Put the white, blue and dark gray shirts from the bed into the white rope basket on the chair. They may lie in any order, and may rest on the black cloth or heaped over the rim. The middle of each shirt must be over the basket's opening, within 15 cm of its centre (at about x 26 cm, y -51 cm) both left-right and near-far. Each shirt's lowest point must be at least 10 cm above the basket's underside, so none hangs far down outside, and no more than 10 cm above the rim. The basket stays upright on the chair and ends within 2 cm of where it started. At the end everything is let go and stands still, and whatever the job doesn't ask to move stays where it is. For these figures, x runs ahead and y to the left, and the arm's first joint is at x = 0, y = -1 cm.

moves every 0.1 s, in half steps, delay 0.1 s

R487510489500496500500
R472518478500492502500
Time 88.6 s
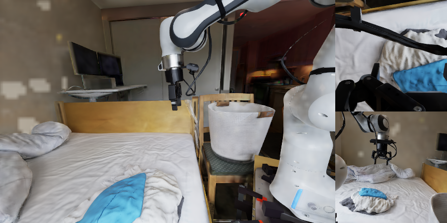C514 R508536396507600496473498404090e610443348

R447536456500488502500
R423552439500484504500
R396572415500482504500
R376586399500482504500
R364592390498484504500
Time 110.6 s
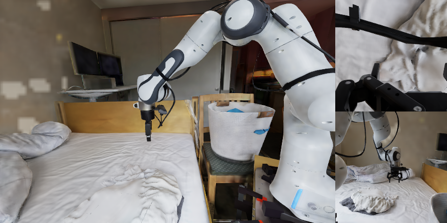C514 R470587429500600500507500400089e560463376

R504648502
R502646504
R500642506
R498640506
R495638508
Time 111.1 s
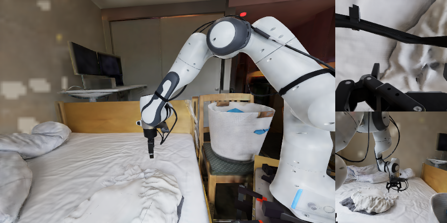C514 R472612428501600500507500400089e551473381

R489620509
R487602509
R485576509
R485556509
R484540507
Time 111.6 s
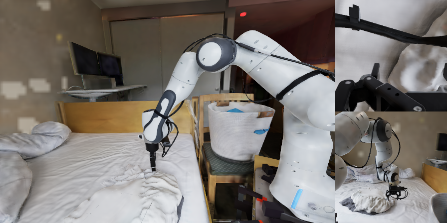C514 R473631429501600501507500400089e545484385

R486534505
R490530503498498502460
R492526501498498502460
R494524500496498500460
R494524500496498500460
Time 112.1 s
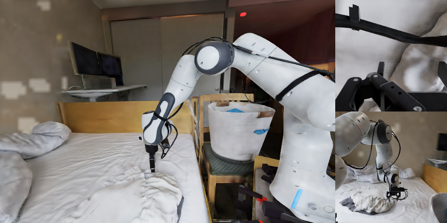C514 R472633429500600501507501400073e544487385

R496524500496498500460
R500526504498500498460
R504530506498500498460
R509532507498500498460
R511534509498500496470
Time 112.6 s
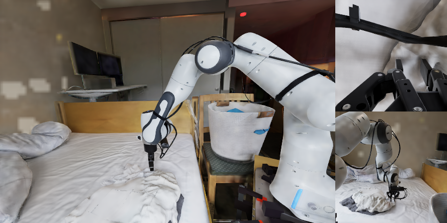C514 R470632429499600501508501400026e544486385

R510536503498500496479
R510536497498500496485
R510534497498500496486
R510534497498500496486
R510534497
R510534497
R510534497
R510534497
R510524497
R510514497
R510484497
R510454497
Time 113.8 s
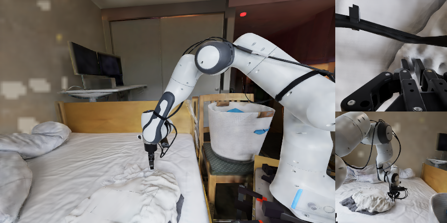C514 R470632430499600501508501400015e544486386

R510404497
R510358497
R512320495
R518300493
R523306488
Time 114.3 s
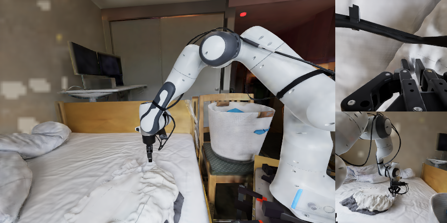C514 R468617431499600500508500400014e548479383

R527322488
R529358486
R527388488
R525428490500500496489
R523458490500500496491
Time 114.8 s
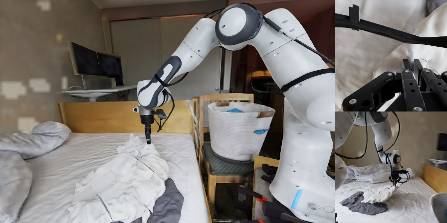C514 R469590431499600500508500400009e558465378

R522476492500500496491
R520484493500500496491
R518484493
R518482495
R516482495
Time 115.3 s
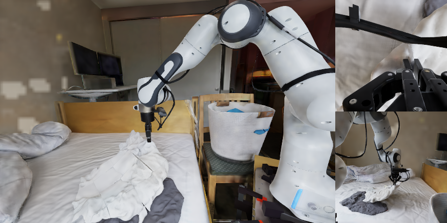C514 R469588430499600499508499400009e559464377

R514484497
R510488499
R506494502
hold
R498504504
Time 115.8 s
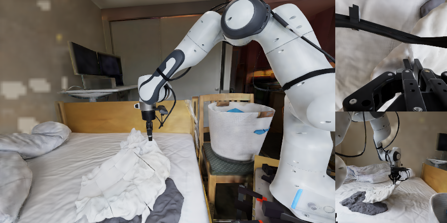C514 R472585429500600499508499400009e561462376

R496504504
R496504502
R494504502
R494504500
R494504500
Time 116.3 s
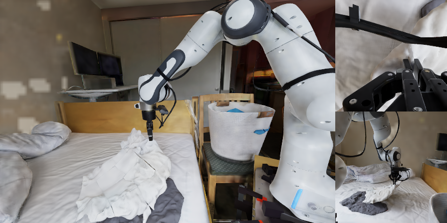C514 R472585430501600499508499400009e561462376

R494504500
R494504500
R498484498502502502491
R500464494502506502491
R503438490504508502491
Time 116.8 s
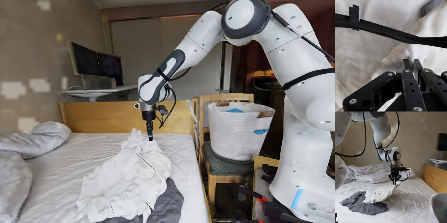C514 R472585429501600500507500400009e562461376

R507414485504512502491
R515396481504512502491
R519390479506514502491
R526372474506516502491
R532358470508520503491
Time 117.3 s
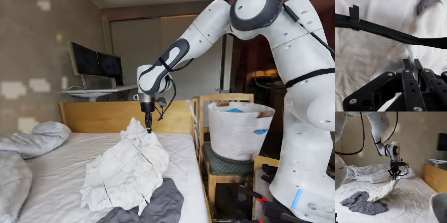C514 R471572428499600503500503400009e567457372

R540336467508522503491
R548322464510524503491
R556314468510526503491
R560314470510526505491
R564318473510528505491
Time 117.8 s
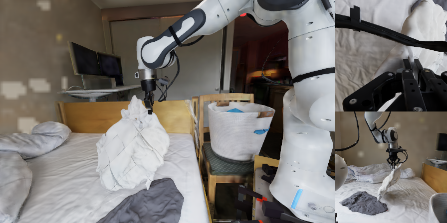C514 R476542424498600509486509401009e581448364

R565322479511530507491
R567324485511532507491
R567326489511534509491
R574328495513534509491
R578332498513536511491
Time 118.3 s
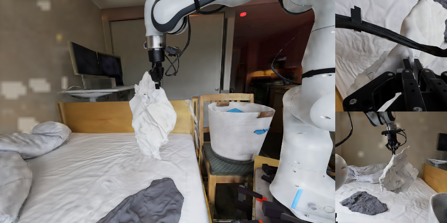C514 R488510422498598517465515408009e597443356

R585338504513536511491
R591342511513538513491
R600346519513540513491
R604350525515542515491
R608354526515544515491
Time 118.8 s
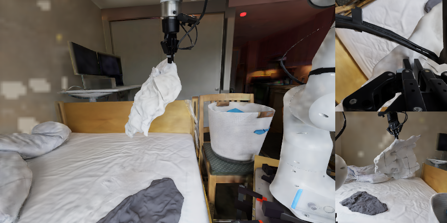C514 R506480425497596528442520421009e610443349

R610358528515546515491
R615364532515544515491
R617370536515544515491
R621378541515544515491
R624386545515542515491
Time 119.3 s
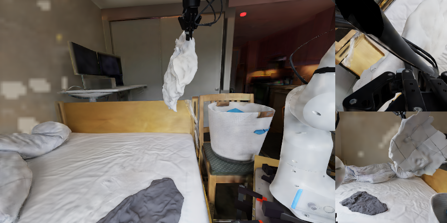C514 R529455431498592539419522446009e619444343

R626396549513536513491
R628406553511530513491
R633418559509526511491
R637426564507524512491
R641440568507522510491
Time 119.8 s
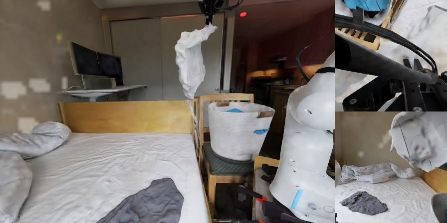C514 R556437441502588548406518470009e624445339

R644450574507520510491
R648460578504512506491
R648468582504504504491
R649476590504500504491
R647480594506496504491
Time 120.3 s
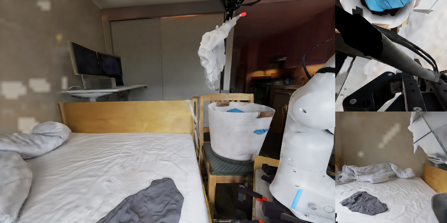C514 R586430453505587550402513487009e627446338

R639486592506496502491
R631490591506494502491
R606490581504494500491
R585490572504492500491
R567488567504492500491
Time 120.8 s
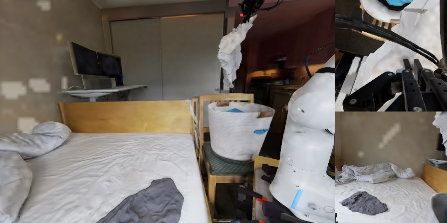C514 R614430466505586551401511491009e630447340

R559486566504492502491
R549486563504490502491
R543486561504490502491
R520484549504490502491
R499482538504488502491
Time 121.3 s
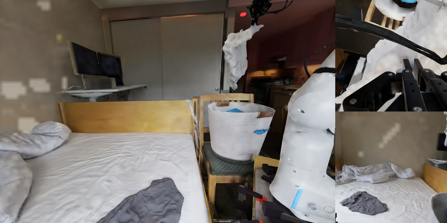C514 R629431473507586551401512494009e630446343

R484482531504488502491
R478482526506486502491
R478482526504486504491
R480484524504486504491
R483488519504490502491
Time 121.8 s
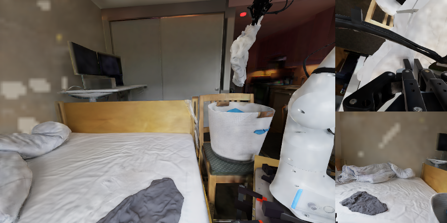C514 R630430475506585552401511492009e629446345

R491492515502494500491
R495496508
R498498504
hold
hold
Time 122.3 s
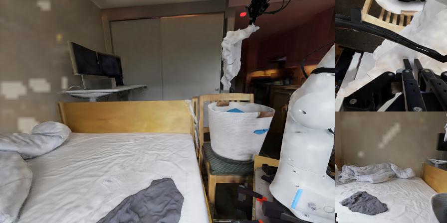C514 R628429478503585553401511489009e628446347

R502502496
R502502496
R502502496
R502502496
R500502496
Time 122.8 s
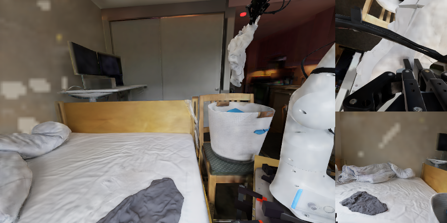C514 R628429478504585553401511489009e628446347

R500502496
R500502496
R500502496
R500502496
R500502496
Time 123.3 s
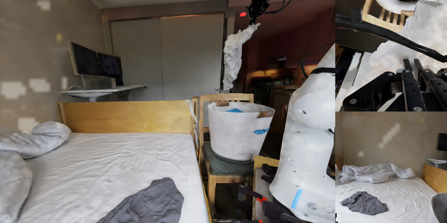C514 R628429478504585553401511489009e628446347

R500502496
R500502496
R498502496
R498504498
R498504498
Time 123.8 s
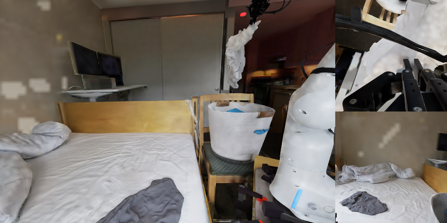C514 R628428478503585553401511489009e628446347

R498504498
R498504498
hold
hold
hold
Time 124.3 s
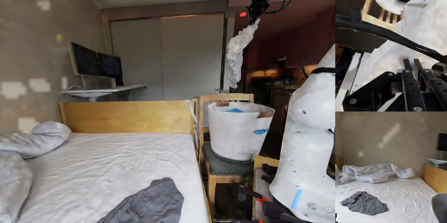C514 R628429477503585553401511489009e628446347

hold
hold
hold
hold
hold
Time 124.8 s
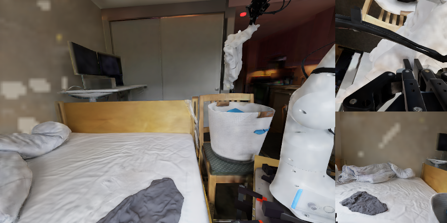C514 R628429477503585553401511488009e628446347

hold
hold
hold
hold
hold
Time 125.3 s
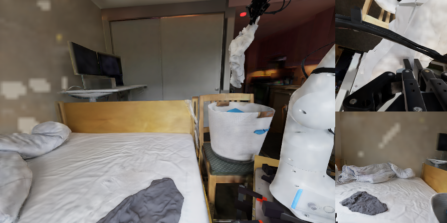C514 R628429477503585553401511489009e628446347

hold
hold
hold
hold
hold
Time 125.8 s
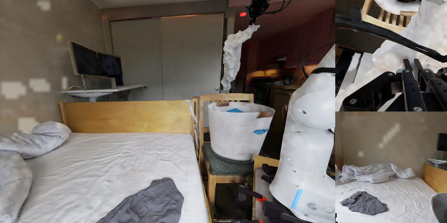C514 R628429477503585553401511489009e628446347

hold
hold
hold
hold
hold
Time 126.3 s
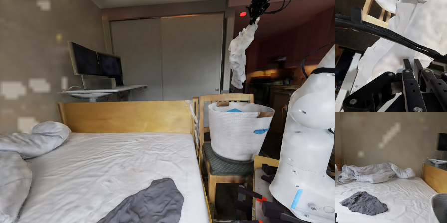C514 R628429477503585553401511489009e628446347

hold
hold
hold
hold
hold
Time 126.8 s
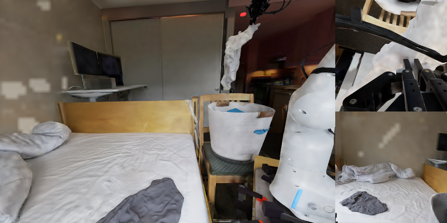C514 R628429477503585553401511489009e628446347

hold
hold
hold
hold
hold
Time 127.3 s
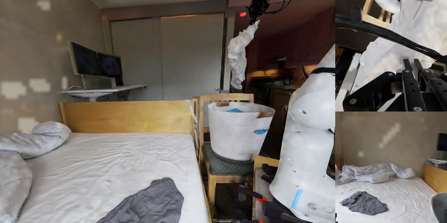C514 R628429477504585553401511489009e628446347

hold
hold
hold
hold
hold
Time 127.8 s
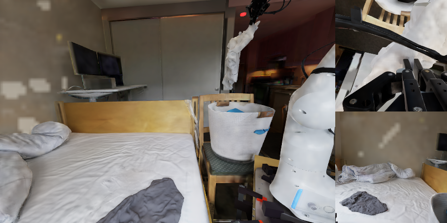C514 R628429477504585553401511489009e628446347

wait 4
R506518500498500500491
R510538501494500500491
R516566501490500501491
R522586502488498503491
R526604502486498503491
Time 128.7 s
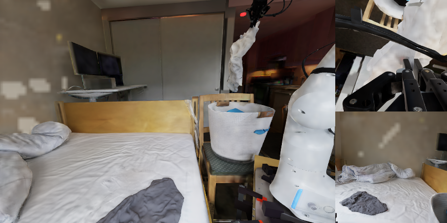C514 R630434477505587549401511490009e628446346

R528616500486496505491
R528624498486496505491
R528626498486494505491
R532626498486494505491
R534624500484492503491
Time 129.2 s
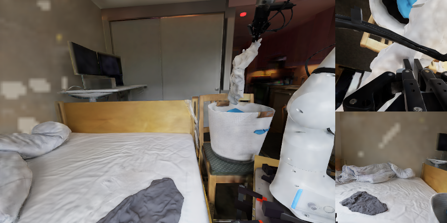C514 R636455478505592539401509491009e631447344

R538620503484492503491
R542618505484492503491
R547620507482492503491
R549630511478492506491
R549630516478492506491
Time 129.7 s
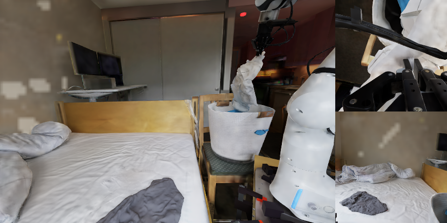C514 R646475479504595530401508490009e633447345

R546624521478492506491
R542620523478494506491
R540618523480494505491
R538620521478496506491
R537622515476496506491
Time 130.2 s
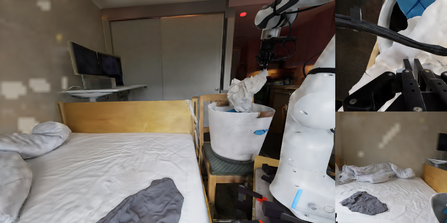C514 R656497481502599517401504488009e630446353

R533610514476496504491
R529596512478496502491
R525572512484498497491
R523554514485498493491
R519530513489498491491
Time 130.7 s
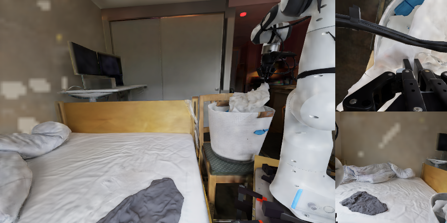C514 R660517482496600504401497487009e617446368

R515514509493498492491
R510504503496496496491
R506496500
R506492498
R504492498
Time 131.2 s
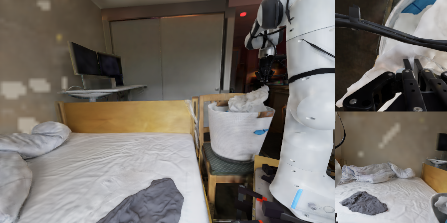C514 R662521484502600500401502486009e606447377

R502494496
R500496494
R498498496
R498500496
hold
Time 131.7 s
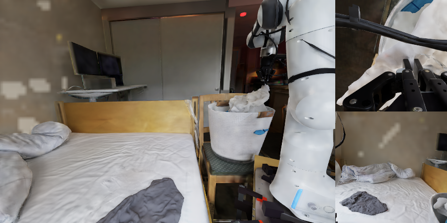C514 R663520484499600501401499485009e606447377

hold
hold
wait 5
R500514502
R502528502
R504542504
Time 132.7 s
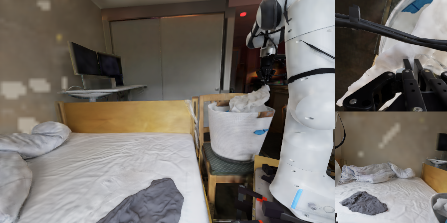C514 R663520483500600500401500485009e606448377

R508554503
R511554507
R511552511
R509544513
R505538514
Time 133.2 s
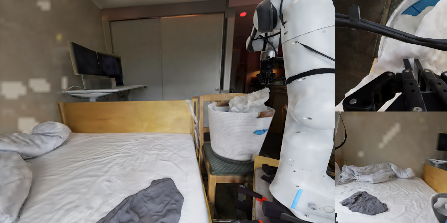C514 R663525482499600498401498485009e604448379

R503532514
R501530514
R501528514
R501528514
R501526512
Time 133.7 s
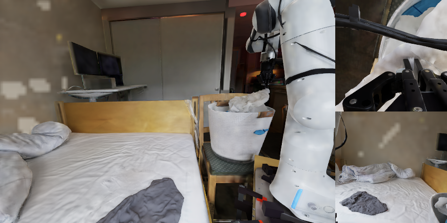C514 R664527483499600498401499485009e604449380

R501524510
R501516512
R499510514
R499506516506502498491
R499506516506502498491
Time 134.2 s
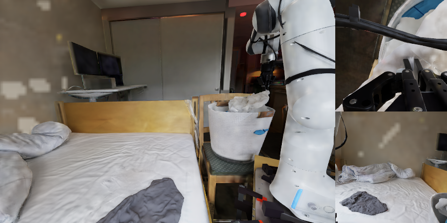C514 R664529482499600498401498485009e604449380

R499506516506502498491
R499504516506502498491
R499504516506502498491
R499504516506502498491
R499504516506502498491
R499504518506502498491
R499502518506502498491
R499502518506502498491
R499502518506502498491
R499502518506502498491
R499502518506502498491
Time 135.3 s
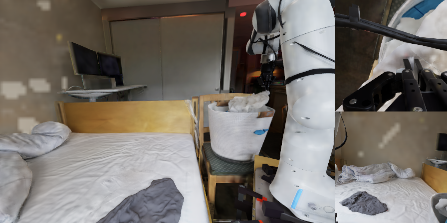C514 R664529482499600498401498485009e604449380

R499502518506502498491
R499502518506502498491
R499502518506502498540
R499502518506502498540
R497502518506502498540
R492500507502502500540
R492498501500502502540
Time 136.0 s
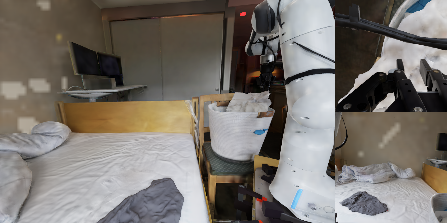C514 R665530484501600500401501485033e604449381

R494496496500502502540
R496496496500502504540
R496496496500500502535
R496496496500500502526
R496496496500500502517
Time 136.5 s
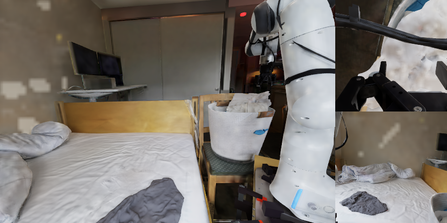C514 R664530485501600500401501486077e603449381

R496496496500500502509
R496496496
R496496496
R496498496
R496500496
